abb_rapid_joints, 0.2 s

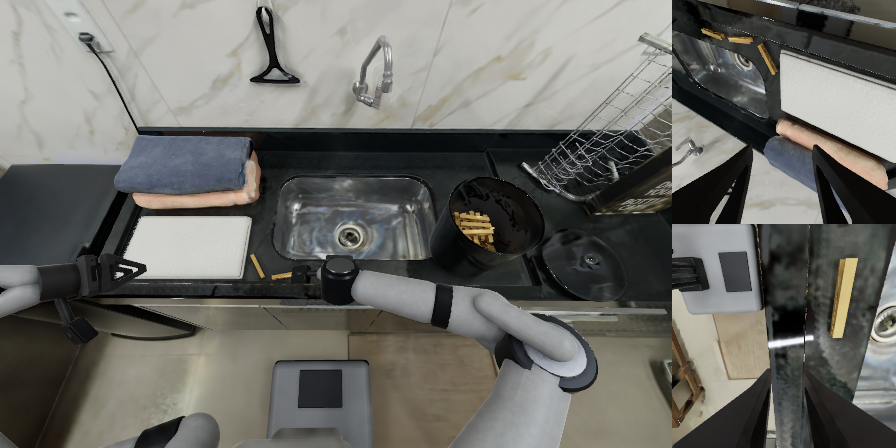R joints -82 46 -78 -127 25 70 -53, 387 -77 74, 0 0 -100, 100 -3 0, 26. L joints 52 97 93 -94 50 -86 -99, 377 341 236, 43 -46 -78, 0 86 -51, 49. Torso joints 589. Base. Camera 199 -66 749, 48 -1 -87, -1 -100 0
T_ROB_R: MoveAbsJ [-81.8,46.1,-77.6,-126.5,24.9,70.0,-52.7], vmax, fine, tool0;
T_ROB_R: g_MoveTo 25.7;
T_ROB_L: MoveAbsJ [51.7,96.8,93.4,-93.9,50.3,-86.0,-98.8], vmax, fine, tool0;
T_ROB_L: g_MoveTo 48.7;
Set_torso [589.4];
Set_base [0.0,0.0,0.0];

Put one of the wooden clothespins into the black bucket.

T_ROB_R: g_MoveTo 26.5;
T_ROB_L: g_MoveTo 49.5;
Set_base [8.5,5.2,-0.1];
